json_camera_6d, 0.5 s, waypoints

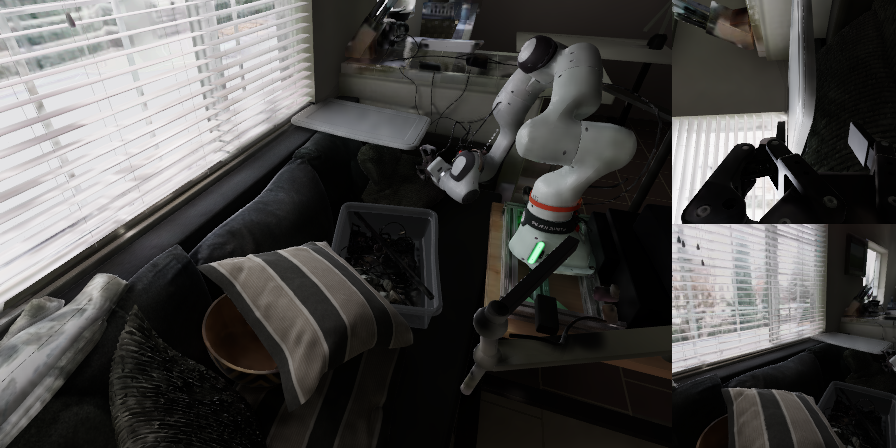R 334 -285 1641, -41 -55 73, -7 81 58, 60. Camera 1080, 0 -81 -59
{"arm": {"position": [0.334, -0.285, 1.641], "rotation": [0.910, -0.185, 0.371, -0.070, 0.814, 0.577], "gripper": 0.060}}

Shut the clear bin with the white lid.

{"arm": {"position": [0.314, -0.331, 1.703], "rotation": [0.904, -0.188, 0.385, -0.076, 0.813, 0.577], "gripper": 0.052}}
